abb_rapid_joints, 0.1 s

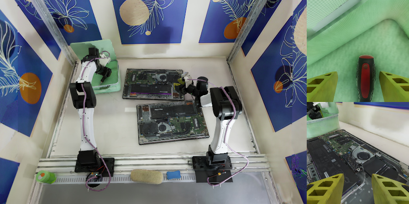R joints 5 117 50 50 -40 -11, 475 -156 94, 67 70 -24, 72 -69 -1, 35. L joints 4 151 137 -49 6 27, 617 332 45, 47 -5 -88, -38 -92 -14, 55. Camera -164 -9 951, 50 0 -86, -2 -100 -1
T_ROB_R: MoveAbsJ [5.5,117.3,49.8,49.7,-39.6,-10.8], vmax, fine, tool0;
T_ROB_R: g_MoveTo 35.1;
T_ROB_L: MoveAbsJ [3.7,150.8,137.4,-48.6,5.6,27.4], vmax, fine, tool0;
T_ROB_L: g_MoveTo 55.3;

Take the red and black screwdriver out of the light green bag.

T_ROB_R: g_MoveTo 34.5;
T_ROB_L: MoveAbsJ [3.3,153.9,139.3,-49.4,7.1,26.2], vmax, fine, tool0;
T_ROB_L: g_MoveTo 55.7;
